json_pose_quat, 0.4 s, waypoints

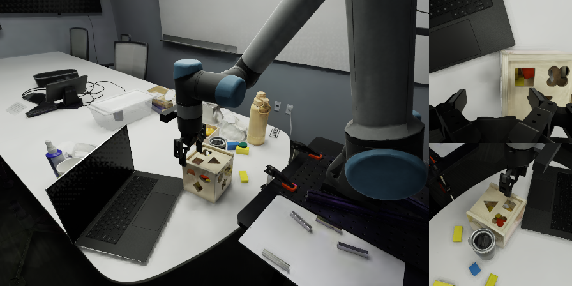R 443 206 183, 0 1 -100, 17 -99 -1, 85. Camera 15 612 613, 53 -65 -54, -77 -64 2
{"arm": {"position": [0.443, 0.206, 0.183], "rotation": [0.003, -0.996, -0.086, 0.002], "gripper": 0.085}}

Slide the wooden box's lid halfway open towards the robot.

{"arm": {"position": [0.448, 0.208, 0.172], "rotation": [0.002, -0.996, -0.085, 0.003]}}
